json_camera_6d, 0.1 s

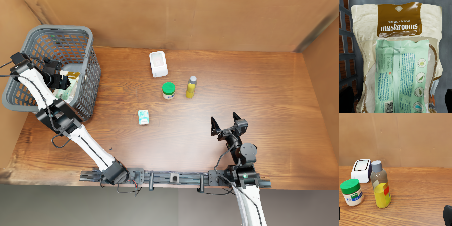R 233 18 796, -24 -89 39, 97 -17 20, 98. L -549 -153 926, -1 -2 100, 99 15 1, 88. Camera 943, 1 -37 -93
{"right": {"position": [0.233, 0.018, 0.796], "rotation": [0.110, -0.427, -0.898, 0.965, -0.170, 0.199], "gripper": 0.098}, "left": {"position": [-0.549, -0.153, 0.926], "rotation": [0.147, -0.989, -0.021, 0.989, 0.147, 0.012], "gripper": 0.088}}

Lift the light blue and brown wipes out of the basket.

{"right": {"position": [0.233, 0.018, 0.796], "rotation": [0.110, -0.425, -0.898, 0.965, -0.170, 0.199], "gripper": 0.098}, "left": {"position": [-0.550, -0.151, 0.942], "rotation": [0.149, -0.988, -0.030, 0.989, 0.148, 0.022], "gripper": 0.088}}
